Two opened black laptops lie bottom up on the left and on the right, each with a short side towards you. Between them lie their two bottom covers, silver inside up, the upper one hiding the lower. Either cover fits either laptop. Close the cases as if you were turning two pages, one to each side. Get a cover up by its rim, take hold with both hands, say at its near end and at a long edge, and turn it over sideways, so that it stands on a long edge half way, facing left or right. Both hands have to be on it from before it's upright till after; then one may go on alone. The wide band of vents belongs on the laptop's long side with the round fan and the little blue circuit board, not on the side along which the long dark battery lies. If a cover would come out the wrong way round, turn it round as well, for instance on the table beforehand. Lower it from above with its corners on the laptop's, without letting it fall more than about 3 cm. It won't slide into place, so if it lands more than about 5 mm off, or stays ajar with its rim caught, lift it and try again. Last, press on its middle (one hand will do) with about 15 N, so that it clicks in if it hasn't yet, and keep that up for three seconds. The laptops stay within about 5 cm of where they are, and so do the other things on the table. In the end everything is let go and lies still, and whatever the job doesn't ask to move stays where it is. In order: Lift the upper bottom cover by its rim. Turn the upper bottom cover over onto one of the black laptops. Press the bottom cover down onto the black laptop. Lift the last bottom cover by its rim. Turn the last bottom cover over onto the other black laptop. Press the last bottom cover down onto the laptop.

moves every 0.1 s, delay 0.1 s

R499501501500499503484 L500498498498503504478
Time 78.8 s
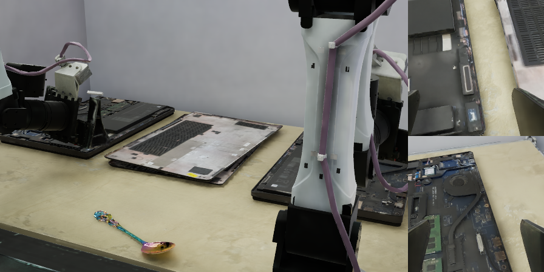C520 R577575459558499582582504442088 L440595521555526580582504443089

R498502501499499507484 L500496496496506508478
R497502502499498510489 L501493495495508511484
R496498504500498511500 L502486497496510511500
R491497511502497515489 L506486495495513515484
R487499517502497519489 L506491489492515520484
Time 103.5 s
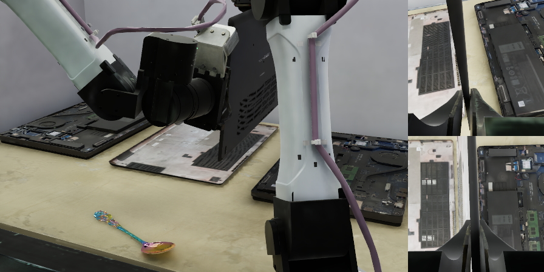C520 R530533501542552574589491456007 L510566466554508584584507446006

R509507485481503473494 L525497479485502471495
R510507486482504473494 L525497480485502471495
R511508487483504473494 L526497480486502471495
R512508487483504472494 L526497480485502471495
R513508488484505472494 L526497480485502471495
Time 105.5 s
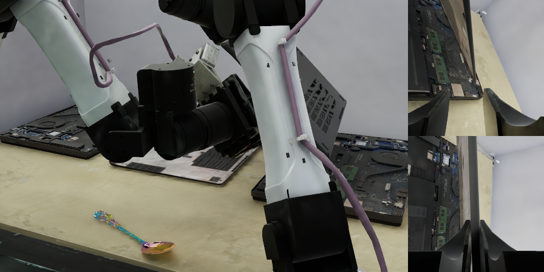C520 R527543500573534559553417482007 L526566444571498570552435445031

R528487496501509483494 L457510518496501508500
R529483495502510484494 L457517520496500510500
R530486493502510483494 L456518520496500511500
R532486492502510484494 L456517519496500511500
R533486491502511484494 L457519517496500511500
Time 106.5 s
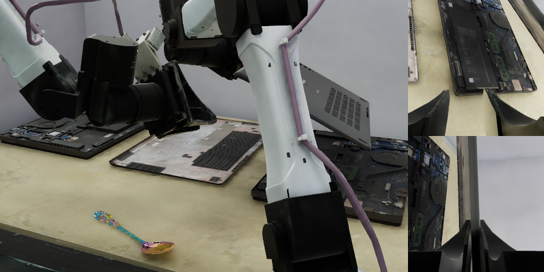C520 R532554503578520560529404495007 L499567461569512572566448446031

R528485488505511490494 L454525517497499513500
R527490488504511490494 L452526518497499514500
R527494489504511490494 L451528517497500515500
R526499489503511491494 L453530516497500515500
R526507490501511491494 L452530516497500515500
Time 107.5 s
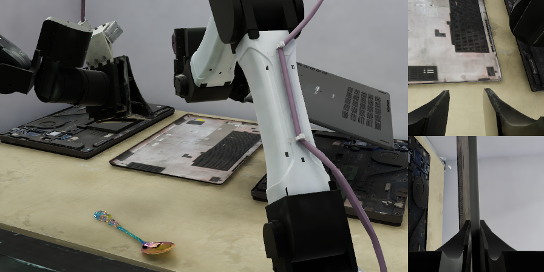C520 R537562502581505559510401496007 L471570479560526576579467449031

R525520491500508496494 L467524508496497507500
R524517490500508497494 L478524501495499506500
R523513490500507498494 L485525495495500505500
R522514491500507499494 L488525493495500504500
R521515491499507499494 L488523494495499503500
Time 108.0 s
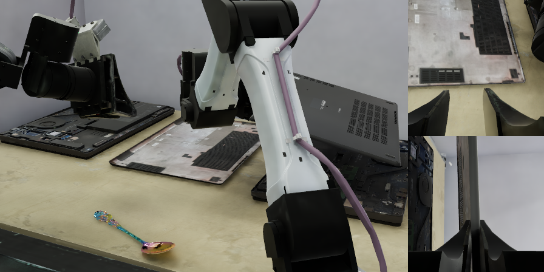C520 R540569501582503557506400496007 L464571483557528577582471450031

R521515492498507499494 L488522494495499502500
R520514492498506499494 L489522494495499501500
R520514491498506499494 L490518495495499501500
R520514491498506499494 L495510497496499499500
R519513492498506498494 L499502498498499498500
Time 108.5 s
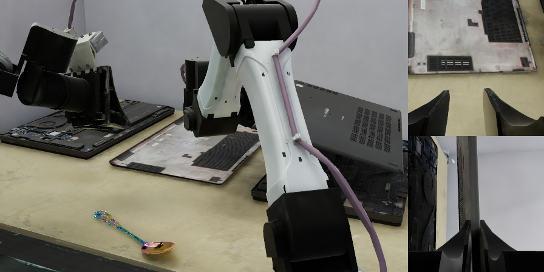C520 R542573500583503556505400497007 L461576482556533576583473451031

R518511493499506499494
R518508494499506499494
R517505493499506499494
R517503493500505499494
R517504493500505499494
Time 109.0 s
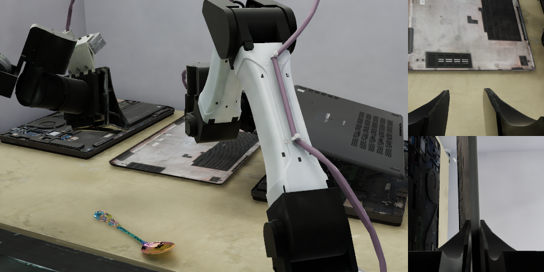C520 R542575500583503556505400498007 L461577482556533576583471452031

R517504493499505499494
R515504495499505499494
R510503496499504500494
R503501497
R498500499
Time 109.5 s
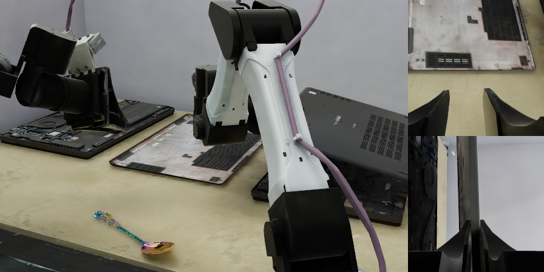C520 R547576499585502552504400498007 L461577482556533576583471452031

R497500499
R498500500
hold
hold
hold
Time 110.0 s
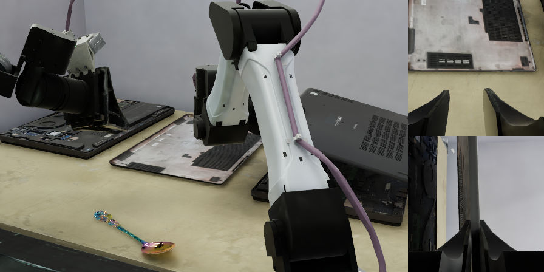C520 R547576498586503551504400499007 L461577482555533577583471453031

hold
hold
R499498501
R499498501
R499497501
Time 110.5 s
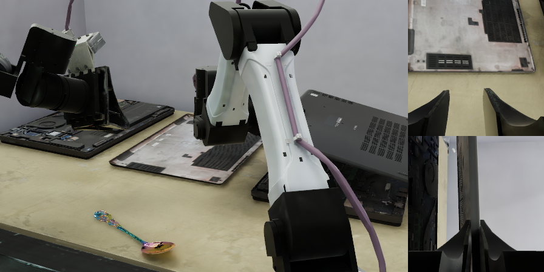C520 R547577498586503551504400499007 L461576482555533577583471453031

R499504502502501500494
R499510504503502500494
R499513505503502501494
R499515505503502501494
R499512504503502501494
R499509504504502501494
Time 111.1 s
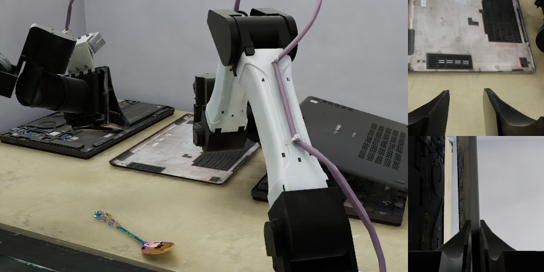C520 R547581499586503550504400500007 L461576482555533577583471452031

R500507504505502501494
R500507503504501501494
R500507503504501501494
R500507502504501501494
R500505502504501501494
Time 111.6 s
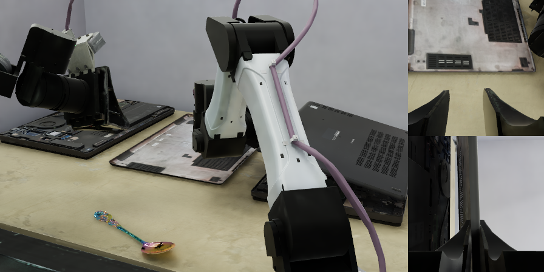C520 R547584500587503549504400499007 L461576482555533577583471452031

R500503502504501501494
R500500502504501501494
R500499502504501501494
R500499502504501501494
R500500502503501500494
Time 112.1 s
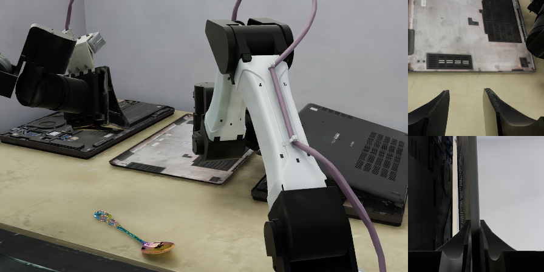C520 R547585500587503549504400499007 L461576482555533577583471452031

hold
hold
hold
hold
hold
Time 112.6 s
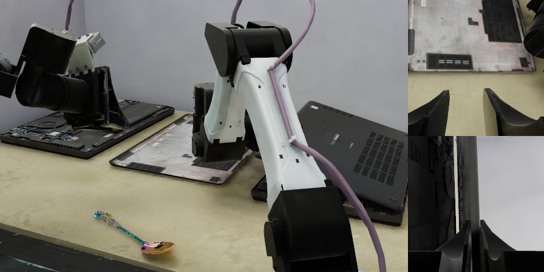C520 R547585500588502548505400495007 L461576482555533577583471452031

hold
hold
hold
hold
hold
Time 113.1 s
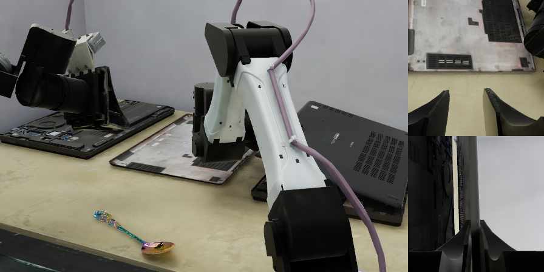C520 R547585500588502548504400496007 L461576482555533577583471452031

R500506500
R500512499500499501494
R500516499501499503514
R500517499501499506500
R500514499503499509500
R500511499504499511493
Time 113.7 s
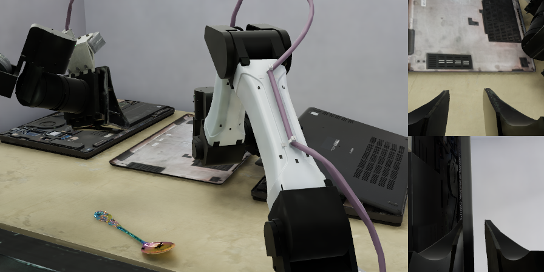C520 R547588500588503548506400496019 L461576482555533577583471452031

R500505499506499513500
R499498499508499514500
R499492500511499517513
R499491500512500519514
R500494500513500521521
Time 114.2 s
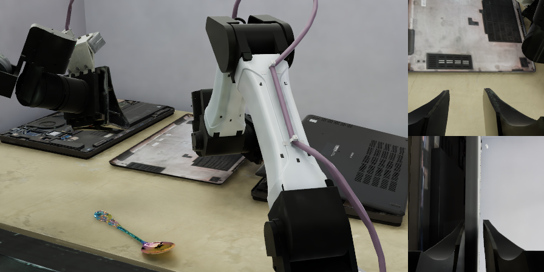C520 R546593499586513549518402495020 L461576482555533577583471452031

R501496500514500523512
R502498499515501526513
R502500499516501528506
R501501498517502529500
R500504497516503530500
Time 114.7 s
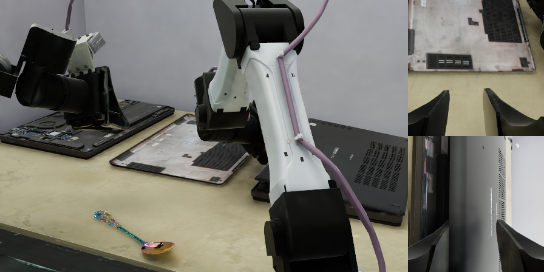C520 R547594500581527552541410483041 L461576482555533577583471452031

R495506498515503529500
R491507499513502528500
R485508501511502525500
R483509502509501522500
R482510502507500519500
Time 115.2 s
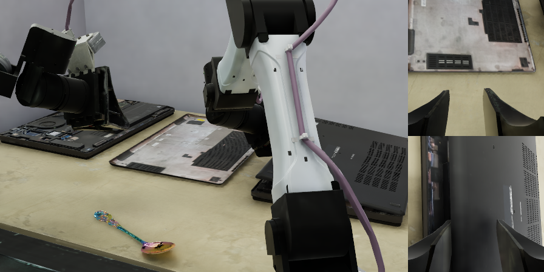C520 R546595501573540555562428469042 L461576482555533577583471452031

R488506498504501514500
R488504499504501512500
R486503501504500512500
R484503502504499513500
R483502503504498513500
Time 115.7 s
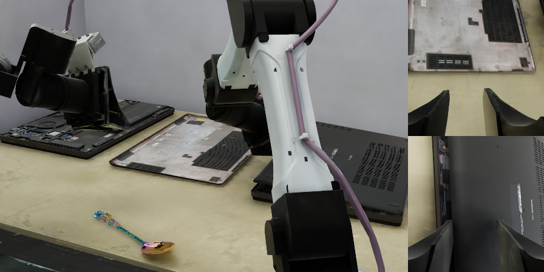C520 R544596502571543555567435464042 L461576482555533577583471452031

R483502503504498512500
R487500500503499509500
R491497499503500506500
R493496498502501505500
R495496497502501504500
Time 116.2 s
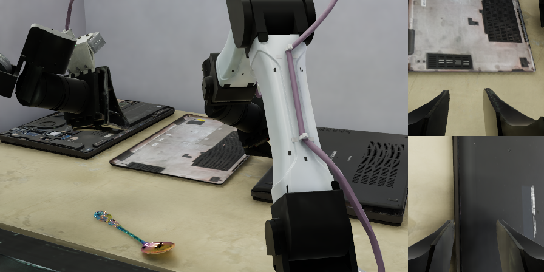C520 R541598503566548558573442465042 L461576482555533577583471452031

R495495497502501504500
R496495497502501503500
R497494498
R499494499
R500496499
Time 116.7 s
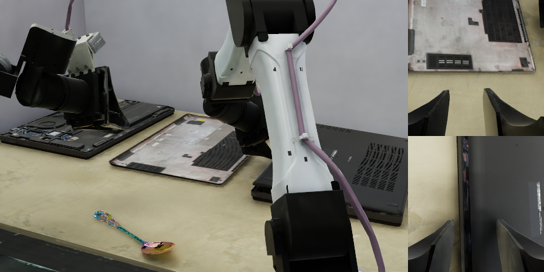C520 R539597503565549558575445463042 L461576482555533577583471452031

hold
R501502498
R501503498
R501503498
R501503498
R501503498
R501503498
R501503499
R501502499
hold
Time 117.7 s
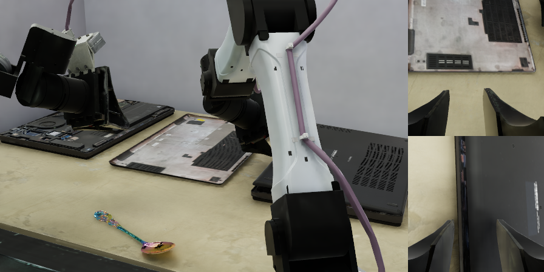C520 R539597503565549558575445463042 L461576482555533577583471452031

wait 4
R498495498495499507493 L502500511494502496500
R496490496491499514492 L505500522488503492500
R496486496490499518486 L506499525486504490500
R497480499492500520491 L512495518486506488500
R500481497493500520494 L520487510488509486500
R500485494492500520500 L522481510489509485500
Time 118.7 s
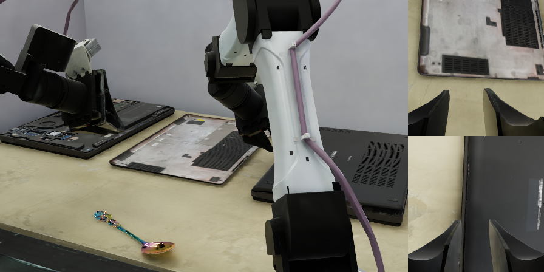C520 R538594502556562555583452470027 L458581490554541573583463459031

R509490490491500523493 L518480521488506484506
R518490487490500525493 L516480529486504483507
R530490483490501527488 L515480534485503483508
R536490482490502527492 L515480534485504482500
R525491485493500522494 L516480523490505484500
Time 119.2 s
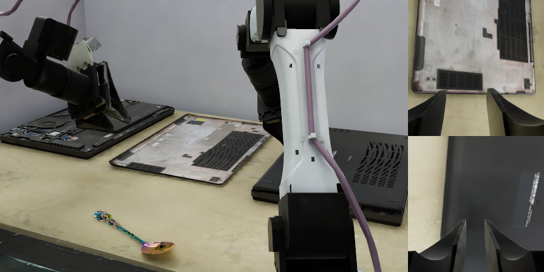C520 R546593499539580545592471473016 L459581501559547566578447468039

R522492487494499520494 L515481522490505485500
R522494488494498520495 L515481524490505484500
R517493492495497517500 L515478524492504486500
R524496495497499515494 L511481530490503485500
R527507494496500514494 L512483532489503484500
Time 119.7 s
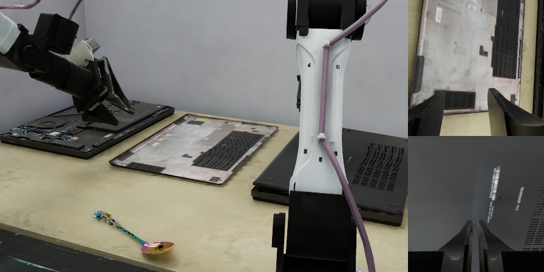C520 R559589494523589540595489470004 L459581512563549560572434479040

R521518494495499512500 L512487537486503483500
R517525496495499510500 L509491541485502483500
R507530495495498508500 L510491537485503483500
R500529496495497506500 L511489532487504484500
R497525497496497505500 L511488525490504486500
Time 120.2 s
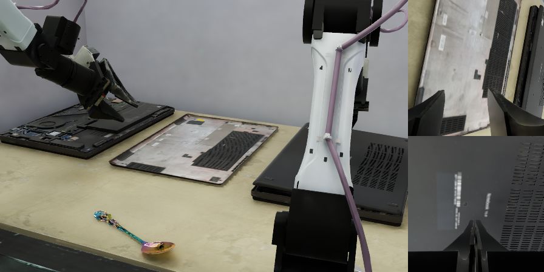C520 R568591492515591537595497468000 L460584527569551552562421495040

R498527496496498505500 L509488520492504489500
R498528496495499504500 L508489516494503491500
R499528497496499504500 L506489515495502492500
R500526497496500504500 L505490512496502493500
R500524497496500504500 L504490511497502494500
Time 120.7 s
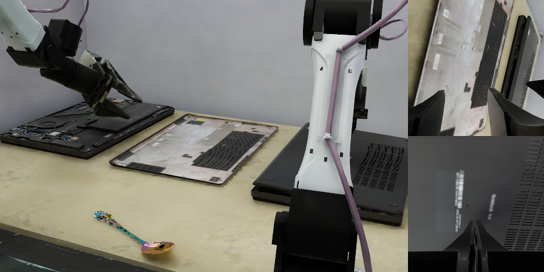C520 R567595491513593535595498470000 L461585534573549547554416502040

R500523498497500503500 L504490511498502495500
R500523498497500503500 L504489512498502495500
R501523498497500503500 L504490512498502495500
R501521498497500503500 L504490510498502495500
R501519498497500503500 L504490506499502496500
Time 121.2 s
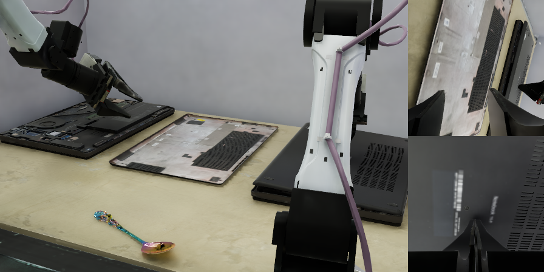C520 R567598491513593534595498470000 L461585538575548546552415505040

R501519498497500503500 L504489503499502497500
R501519498497500503500 L504488503500502497500
R501518498497500503500 L504488503500502497500
R501518498497500503500 L504488503500502497500
R501517498497500503500 L504489503500502497500
